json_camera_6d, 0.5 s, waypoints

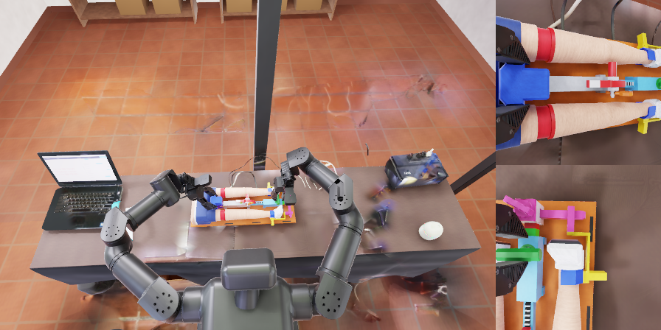R 158 167 1358, -2 53 85, -100 5 -6, 29. L -168 183 1348, 50 44 75, 4 85 -52, 52. Camera 1339, 0 -54 -84
{"right": {"position": [0.158, 0.167, 1.358], "rotation": [0.076, 0.844, -0.532, -0.997, 0.053, -0.058], "gripper": 0.029}, "left": {"position": [-0.168, 0.183, 1.348], "rotation": [0.866, -0.292, -0.407, 0.041, 0.851, -0.524], "gripper": 0.052}}

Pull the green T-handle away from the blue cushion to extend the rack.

{"right": {"position": [0.182, 0.167, 1.362], "rotation": [0.069, 0.844, -0.532, -0.998, 0.063, -0.030], "gripper": 0.026}, "left": {"position": [-0.175, 0.183, 1.351], "rotation": [0.868, -0.298, -0.397, 0.047, 0.845, -0.533], "gripper": 0.041}}
